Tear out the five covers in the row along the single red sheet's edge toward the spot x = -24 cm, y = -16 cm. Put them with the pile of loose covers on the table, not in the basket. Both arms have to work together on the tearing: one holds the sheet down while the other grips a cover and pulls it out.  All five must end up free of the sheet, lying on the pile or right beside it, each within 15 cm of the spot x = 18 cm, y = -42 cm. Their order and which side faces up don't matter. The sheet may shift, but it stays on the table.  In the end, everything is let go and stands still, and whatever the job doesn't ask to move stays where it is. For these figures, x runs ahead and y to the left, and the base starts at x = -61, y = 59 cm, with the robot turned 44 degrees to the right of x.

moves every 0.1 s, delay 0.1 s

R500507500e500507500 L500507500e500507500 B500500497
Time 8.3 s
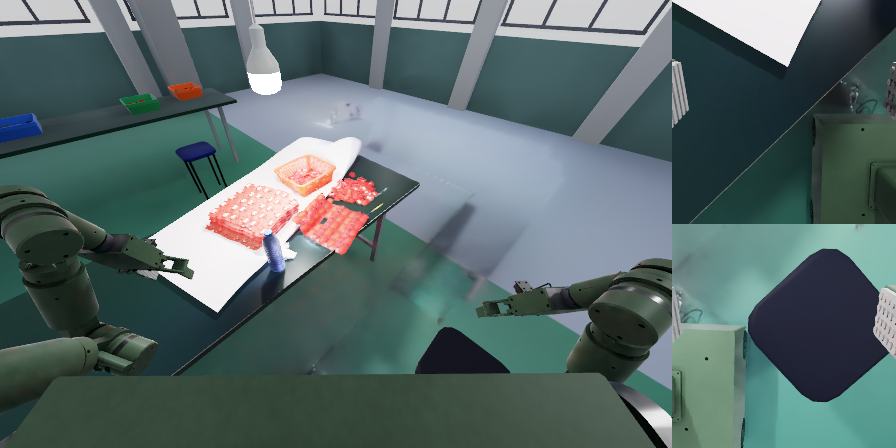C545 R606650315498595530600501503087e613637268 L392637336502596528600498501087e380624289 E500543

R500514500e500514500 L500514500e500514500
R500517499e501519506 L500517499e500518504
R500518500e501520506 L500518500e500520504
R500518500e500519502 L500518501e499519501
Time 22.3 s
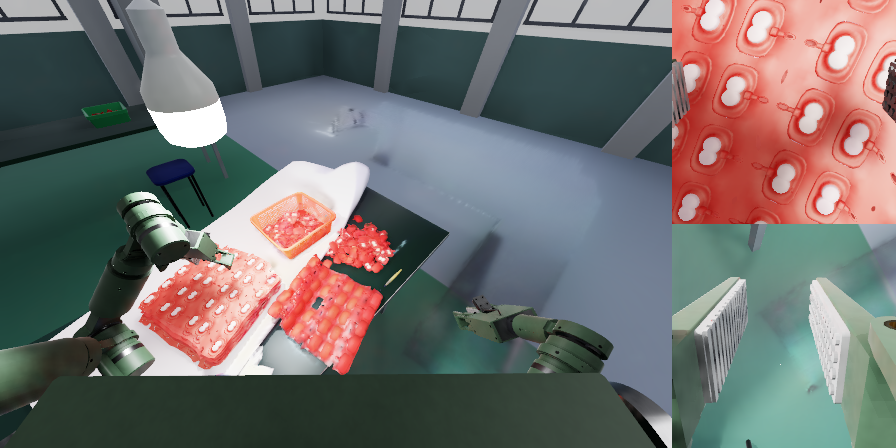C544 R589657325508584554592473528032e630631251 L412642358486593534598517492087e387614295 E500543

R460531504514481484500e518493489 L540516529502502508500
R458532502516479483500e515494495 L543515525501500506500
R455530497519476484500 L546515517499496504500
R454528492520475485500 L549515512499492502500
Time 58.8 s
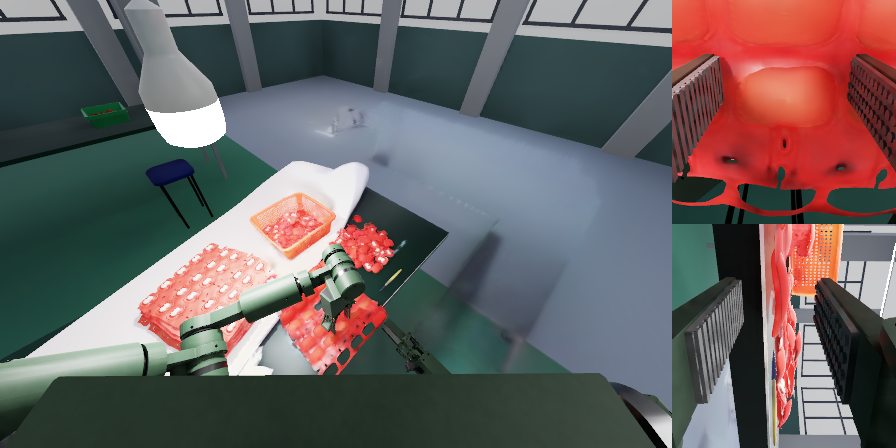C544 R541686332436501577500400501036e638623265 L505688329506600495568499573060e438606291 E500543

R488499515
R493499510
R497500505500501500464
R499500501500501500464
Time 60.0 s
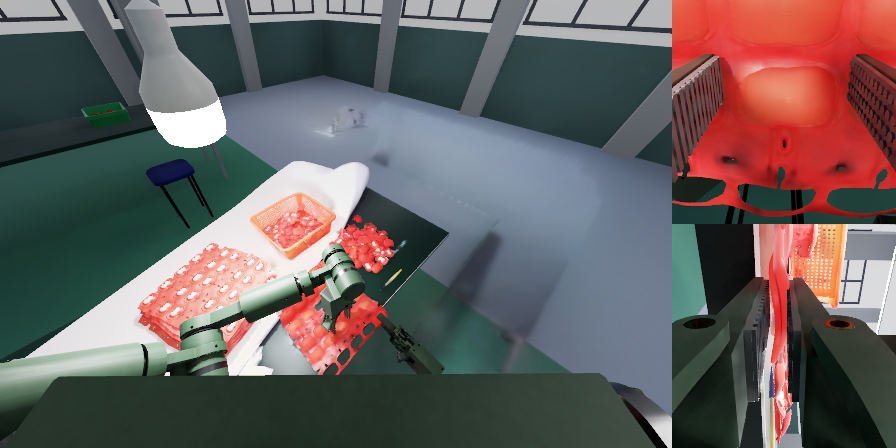C544 R538686336437501577499400500008e636624267 L505688329507600495568499573060e438606291 E500543

R500495500500500500507
R500490500
R497480505499500501500
R494472510
R505474520489503507500
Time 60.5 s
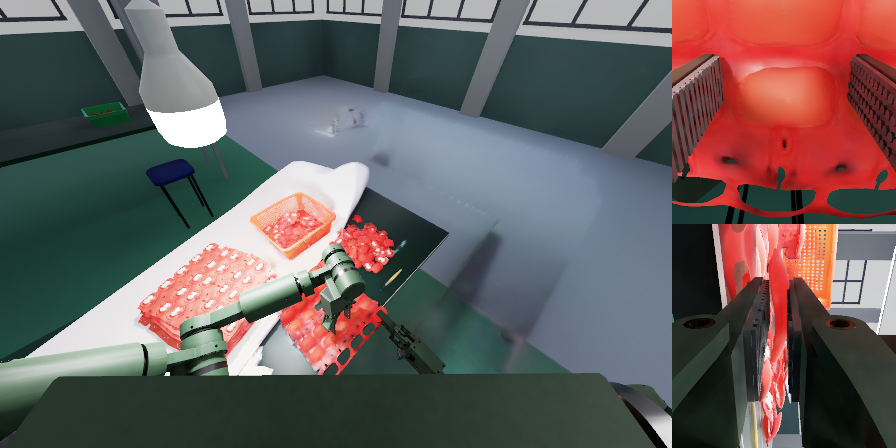C544 R536678338437501577500400501008e641620268 L505688329507600495568499573060e438606291 E500543

R516480529478506513500
R519485537477509516500
R518489543478511518500 Le504502495
R512494550482513520500 Le504502495
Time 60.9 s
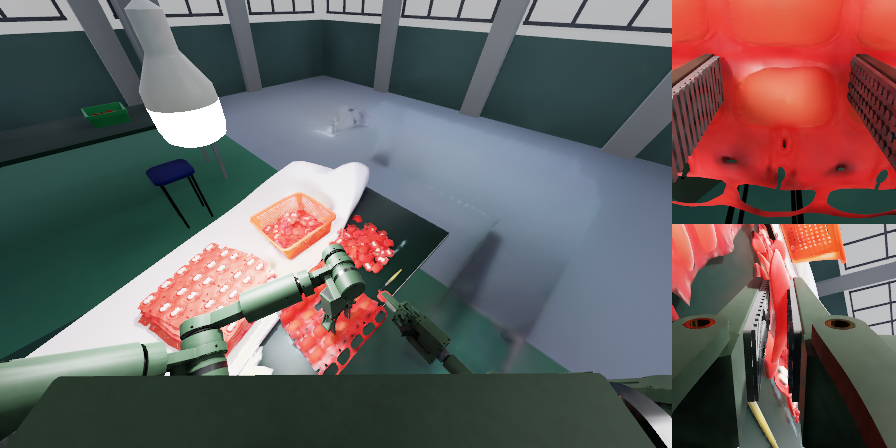C544 R543673354445515582525409533008e647614271 L505688329506600495568499573060e438606291 E500543

R507496556485516521500
R503497557486517521500 L500500500500501500516
R503497557486517521500 L500500500500500500516
R503498557486516522500 L500498500500500500514
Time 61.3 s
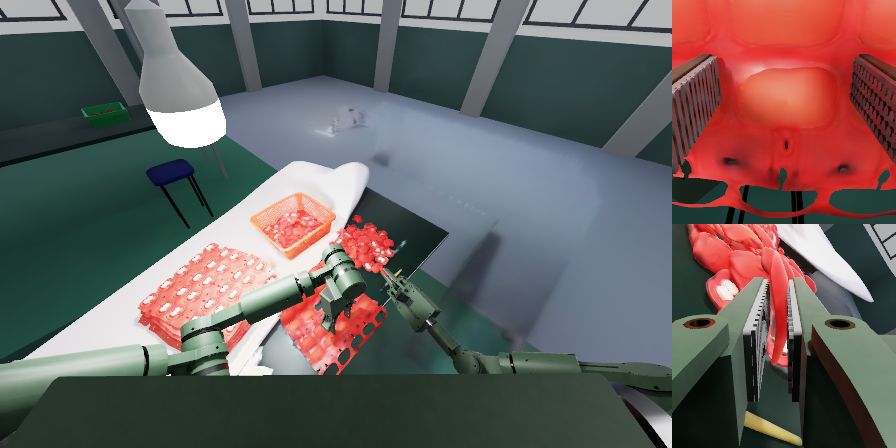C544 R546672378462520590560432541008e640616277 L505688329506600495568500573071e439606290 E500543

R503498557486517522500 L500495500500500500505
R503498555487516520500 L499486502
R501499552488514519500 L498478503
R500503544492512515500 L496471506
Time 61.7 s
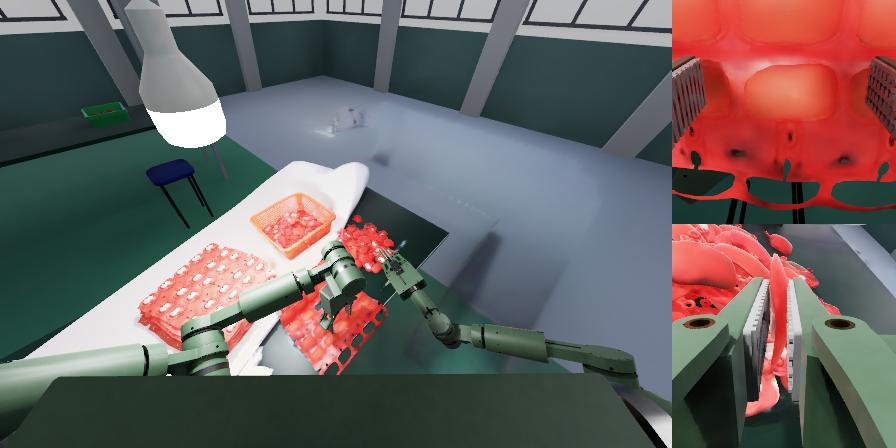C544 R548672402476530592586463534008e629617284 L504682329506600495568500573075e439605291 E500543

R499505536496509510500 L494468508
R499505524498505506500 L496476506
R498503514499503504500 L498485504
R499501506499502502534 L499493502
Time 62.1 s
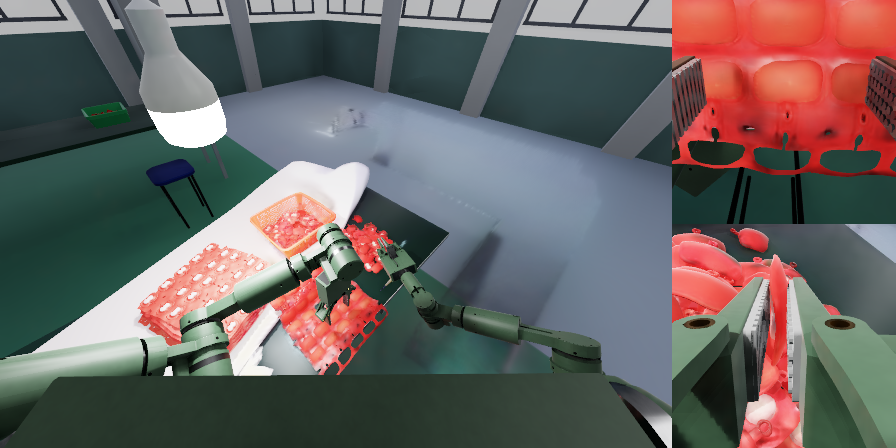C544 R547674413482532593592473527008e620617289 L502672331506600495568500573075e439603293 E500543

R499500502500500501534 L500498501
R500500501500500500526
R500500500500500500507
hold
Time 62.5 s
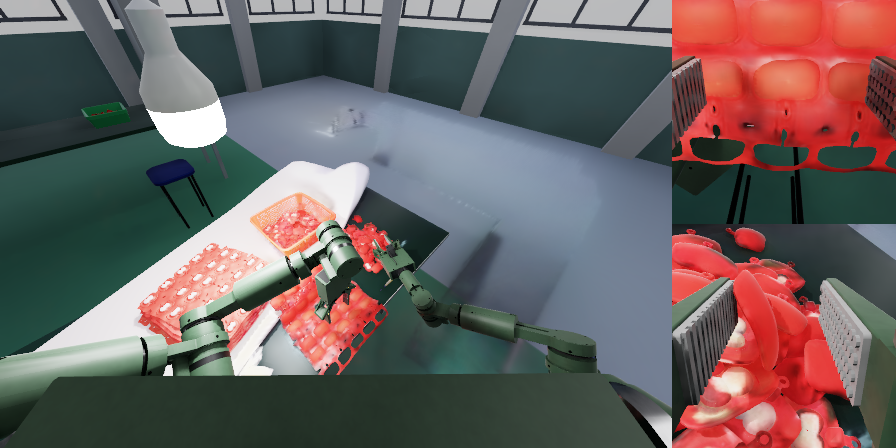C544 R547674414482532593593474527041e619617290 L502672331506600495568499573075e439603294 E500543

hold
hold
R500498494
R501496488
R502493476
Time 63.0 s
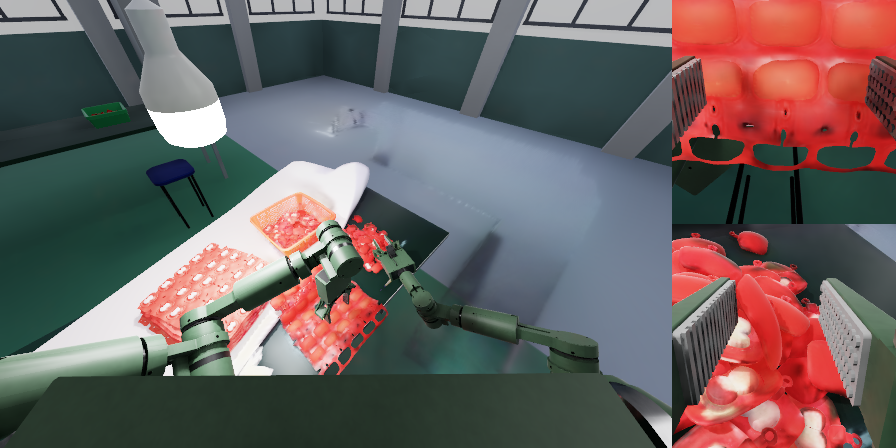C544 R547673411481532593593474527041e621618288 L502671332506600495568499573075e439603294 E500543

R502489466
R503482466 Le496498505
R505475468 Le496498505
R504480478
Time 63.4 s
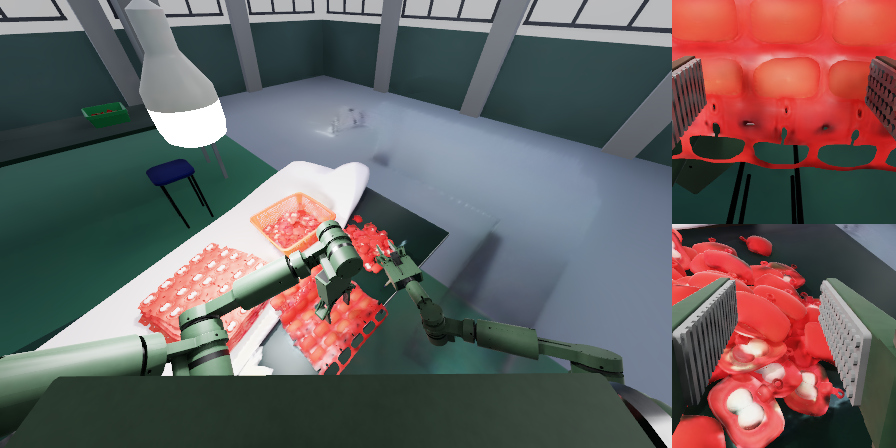C544 R548665397482532593593474527041e628619283 L502672332506600495568499573075e438602294 E500543

R503487487
R502493494
R501499499
hold
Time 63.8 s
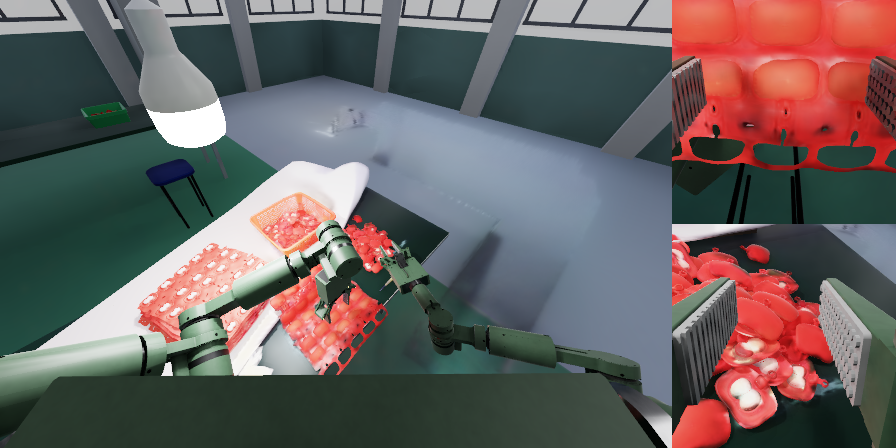C544 R549662394481532593593474527041e632618281 L502672331506600495568500573075e438602295 E500543

hold
hold
hold
hold
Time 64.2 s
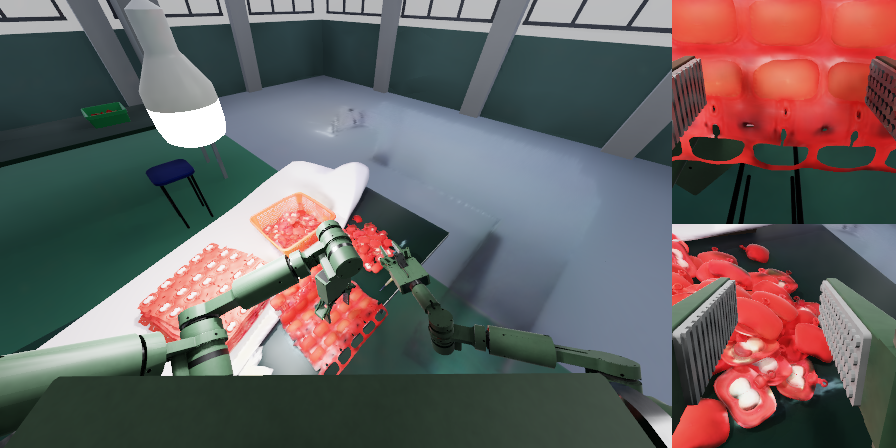C544 R549662394482532593593474527041e632618281 L502671332506600495568500573075e438602295 E500543

hold
hold
hold
hold
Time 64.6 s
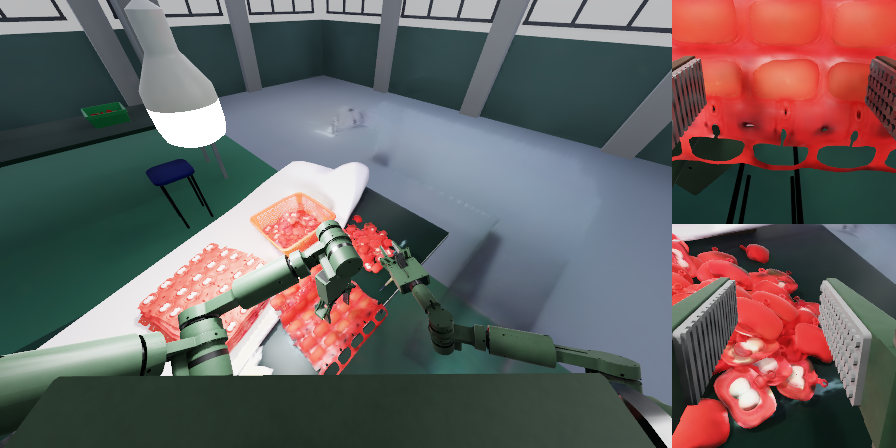C544 R549662394482532593593474527041e632618281 L502671332506600495568500573075e438602295 E500543

hold
hold
hold
hold
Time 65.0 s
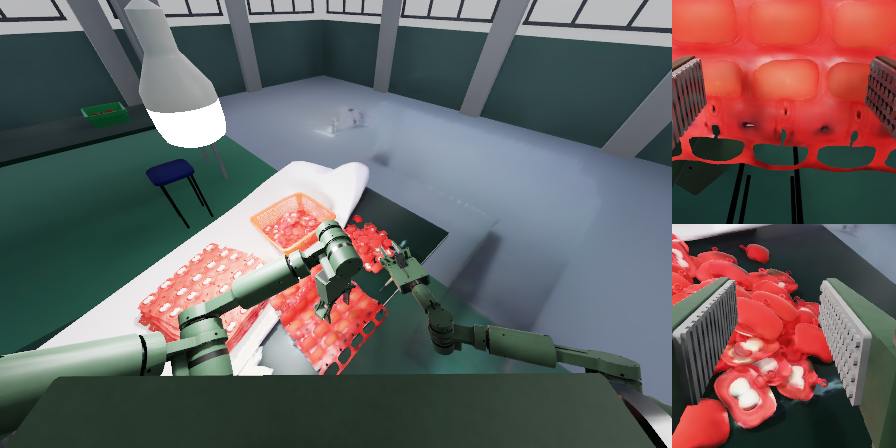C544 R549662394482532593593474527041e632618281 L502671332506600495568500573075e438602295 E500543

done
